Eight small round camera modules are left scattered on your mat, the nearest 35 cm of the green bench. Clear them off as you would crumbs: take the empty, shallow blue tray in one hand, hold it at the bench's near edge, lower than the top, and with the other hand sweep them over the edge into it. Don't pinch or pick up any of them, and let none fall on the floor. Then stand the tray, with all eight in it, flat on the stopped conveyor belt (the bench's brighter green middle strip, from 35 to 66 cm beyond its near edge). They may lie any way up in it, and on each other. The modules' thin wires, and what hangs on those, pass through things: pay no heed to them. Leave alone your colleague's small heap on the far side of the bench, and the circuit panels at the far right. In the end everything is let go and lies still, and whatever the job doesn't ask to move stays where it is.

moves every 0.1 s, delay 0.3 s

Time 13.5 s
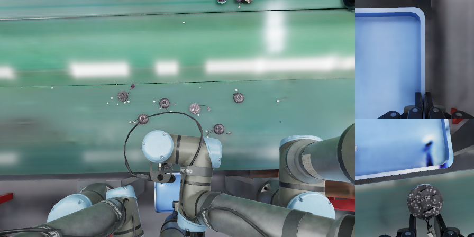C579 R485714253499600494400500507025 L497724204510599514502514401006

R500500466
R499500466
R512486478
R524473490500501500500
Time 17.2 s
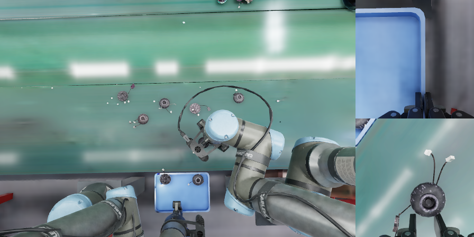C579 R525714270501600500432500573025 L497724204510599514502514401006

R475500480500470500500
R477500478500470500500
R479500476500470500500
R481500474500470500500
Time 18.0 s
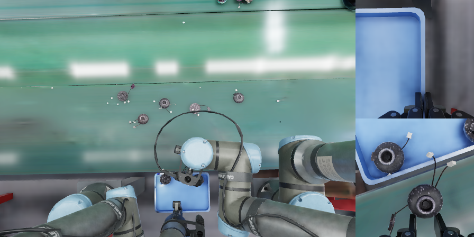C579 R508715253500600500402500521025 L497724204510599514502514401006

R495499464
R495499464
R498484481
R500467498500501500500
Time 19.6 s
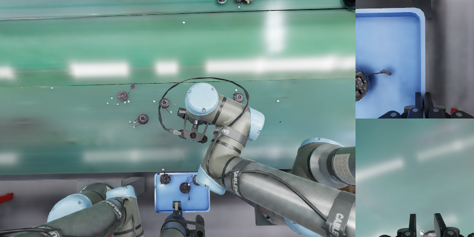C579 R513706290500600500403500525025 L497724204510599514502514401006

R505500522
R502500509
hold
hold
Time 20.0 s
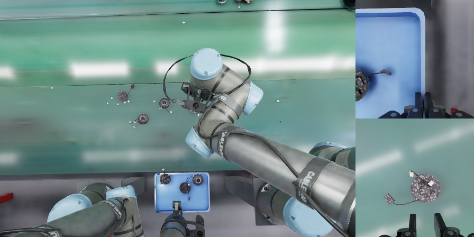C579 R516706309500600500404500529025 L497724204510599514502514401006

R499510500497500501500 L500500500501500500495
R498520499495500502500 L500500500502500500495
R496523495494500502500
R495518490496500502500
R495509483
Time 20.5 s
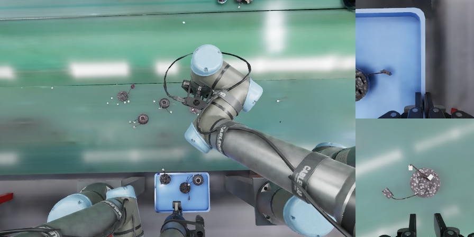C579 R516708310500600498404500529025 L497724204510599514502514401006

R493504479
R491500473
R490500471
R489499468
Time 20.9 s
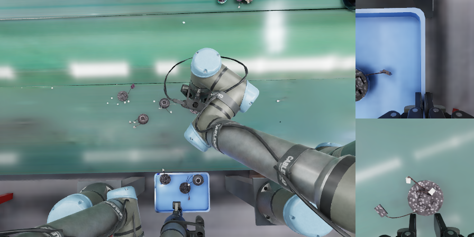C579 R515714306498600494404500529025 L497724204510598515502515401006

R489499469
R489499468
R490499468
R489499468
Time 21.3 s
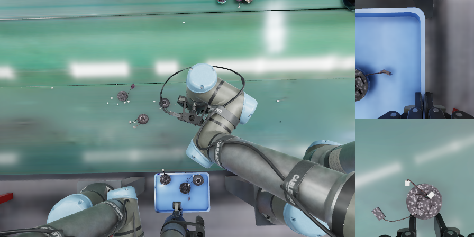C579 R512714296498600494404500529025 L497724204510598515502515401006

R489499469
R489500469
R490499468
R489499468
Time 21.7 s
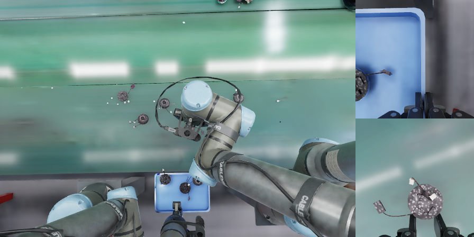C579 R508714283498600494404500529025 L497724204510598515502515401006

R489499468
R489500469
R490500468
R489499468500499500500
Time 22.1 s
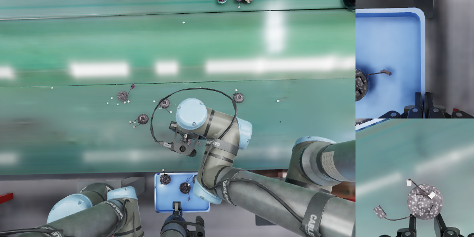C579 R505714273498600494404500529025 L497724204510598515502515401006

R489499468
R489499469499492500500
R489500470499486500500
R490499470500485500500
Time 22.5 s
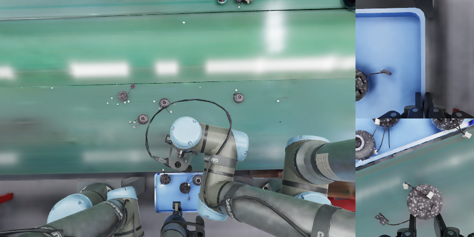C579 R501714261498600494404500529025 L497724204510598515502515401006

R491499469500490500500
R494499468500496500500
R495500467
R496500467
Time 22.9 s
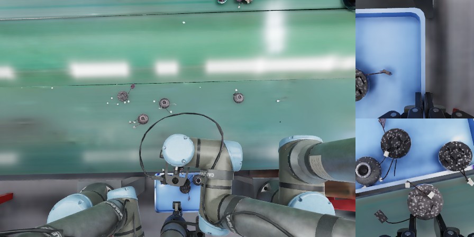C579 R497714250499600493401500515025 L497724204510598515502515401006

R495500467
R495484484500497500500
R494469500500495500500
R489471533501487501500
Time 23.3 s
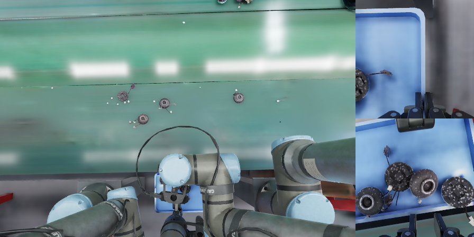C579 R496714239499600493401500513025 L497724204510598515502515401006

R484487554502480501500
R475499569502474500500
R469500567502474500500
R461500563502474500500
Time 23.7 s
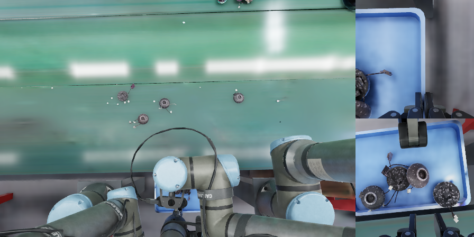C579 R493706241500600494400500502025 L497724204510598515502515401006

R457501562502473501500
R453501561502473500500
R453501561502473501500
R454500559502474501500
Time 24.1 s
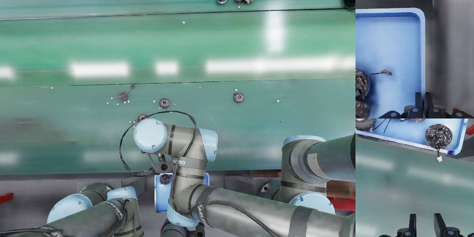C579 R481706265501600496405500470025 L497724204510598515502515401006

R455500558501474501500
R465500546501480500500
R473501536501485500500
R488501517501493500500
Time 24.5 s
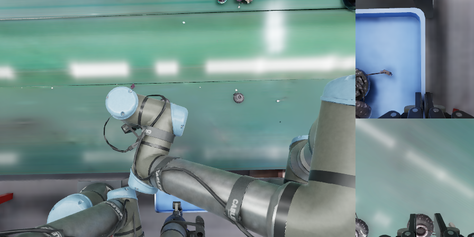C579 R461706289500600499423500436025 L497724204510598515502515401006

R494501508500497500500
hold
hold
hold
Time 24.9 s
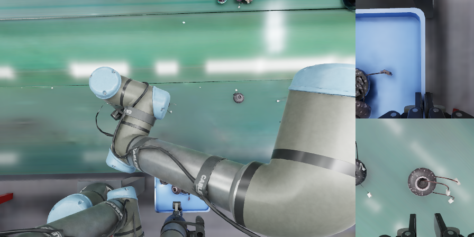C579 R454706297500600500432500427025 L497724204510598515502515401006

hold
R501510501
R502520501
R505524497
R508521494
R512512488
R515505485
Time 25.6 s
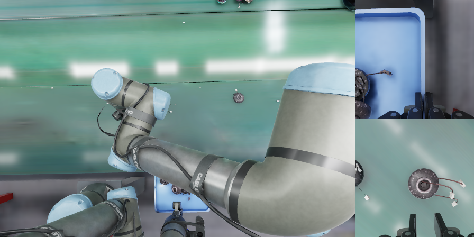C579 R454710298500600500432500427025 L497724204510598515502515401006

R520499479
R523498476
R525499473
R525499474
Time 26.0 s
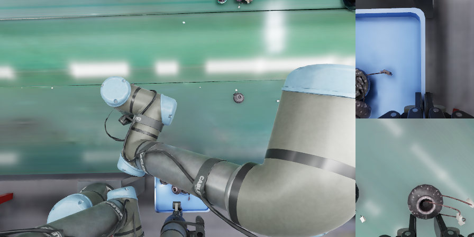C579 R459715294501600500432500427025 L497724204510598515502515401006

R525499474
R525499474
R525499474
R525499475
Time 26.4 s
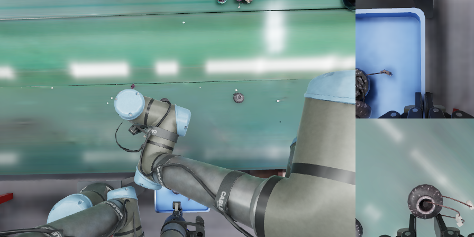C579 R468715285501600500432500427025 L497724204510598515502515401006

R525498475
R525499474
R525499475500506501500
R524499477500512501500
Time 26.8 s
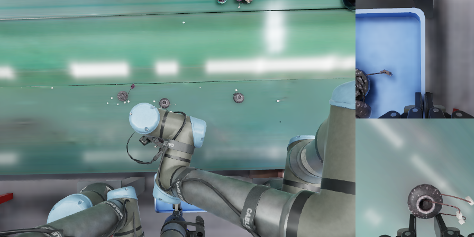C579 R479715275501600500432500427025 L497724204510598515502515401006

R523498478500517501500
R522499477500517500500
R521499476500518500500
R520499475500518500500
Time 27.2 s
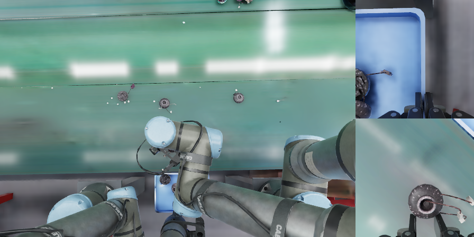C579 R487714267500600500425500434025 L497724204510598515502515401006

R519499474501518500500
R517500473501518500500
R515500471500516500500
R513500470500513501500
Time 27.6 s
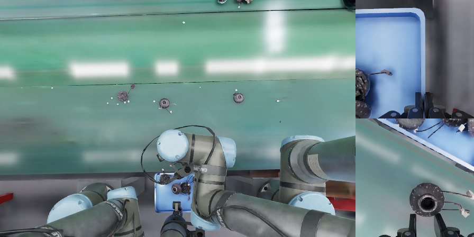C579 R495714259500600500412500452025 L497724204510598515502515401006

R512499467500507501500
R511499466
R510499465
R510500465
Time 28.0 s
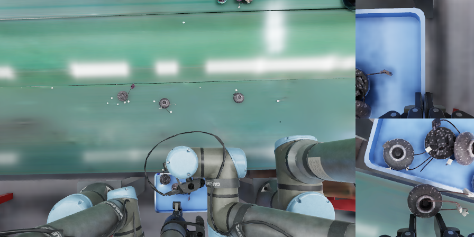C579 R501714248500600500405500470025 L497724204510598515502515401006

R504483484
R499466503
R488470541500502500500
R483487564
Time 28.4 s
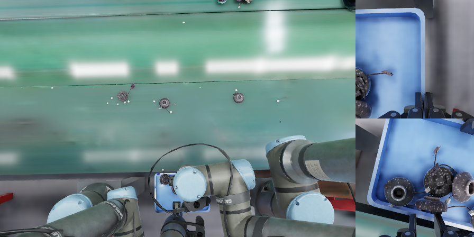C579 R505714237500600500404500471025 L497724204510598515502515401006

R479501582500504500500
R478500581500503500500
R479500581500504500500
R478500581
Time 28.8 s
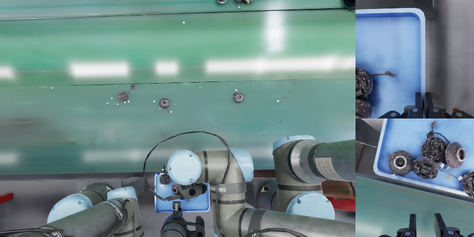C579 R499706255500600500404500473025 L497724204510598515502515401006

R479500581500503500500
R479500581500503500500
R480500579500504500500
R480501578
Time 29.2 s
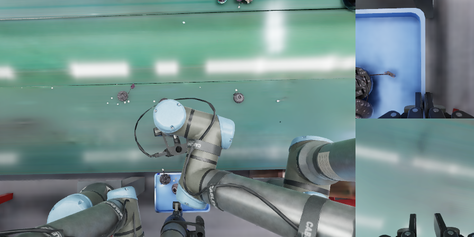C579 R492706280500600500403500477025 L497724204510598515502515401006

R484501563500502500500
R488500549
R494500524
R497500510
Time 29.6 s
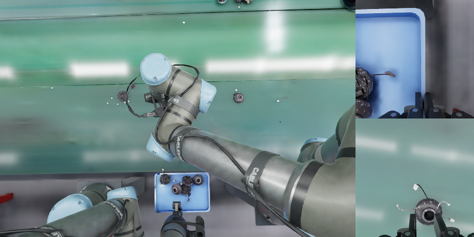C579 R484706309500600500402500480025 L497724204510598515502515401006

hold
hold
hold
R499510498 L500500500501500500495
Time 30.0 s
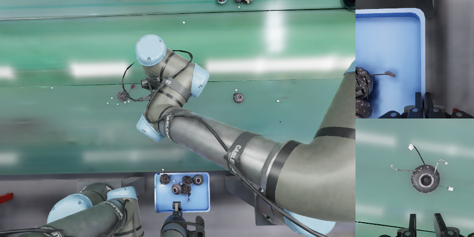C579 R481706318500600500402500481025 L497724204510598515502515401006

R498520496500501500500
R499525492
R500521489
R502512483
R502505480
R504500472
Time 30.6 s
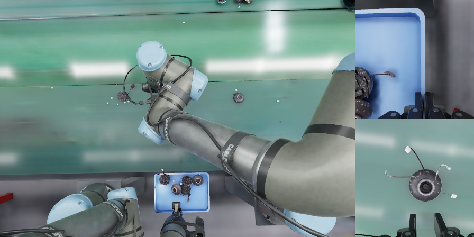C579 R481712316500600500402500482025 L497724204509598516502516401006

R504499469
R505499465
R504499465
R504498465
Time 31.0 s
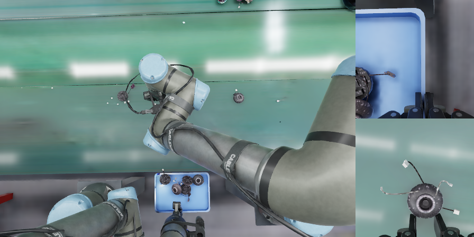C579 R483715308500600500402500482025 L497724204510598516502516401006

R504499465
R505499465
R505499465
R505499465
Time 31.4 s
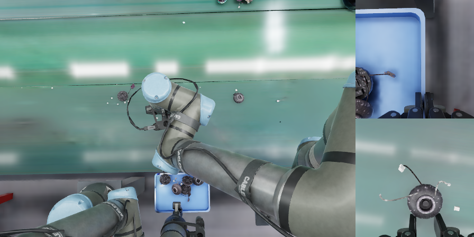C579 R485714295500600500402500482025 L497724204510598516502516401006

R505499465
R505499465
R505499465
R504499465
